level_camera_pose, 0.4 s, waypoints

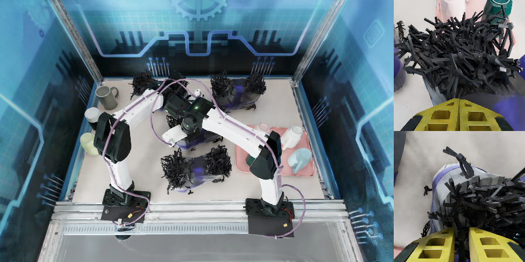R -43 760 438, -17 95 28, -57 -32 76, 11. L 21 770 528, 78 63 -8, -12 2 -99, 0. Camera 963, 0 86 50, 100 0 0
R489690359483595528443468576011 L505692382578563492488502401000

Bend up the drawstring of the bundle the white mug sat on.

R491690359485595528444468576019 L504694382576565492490500401000
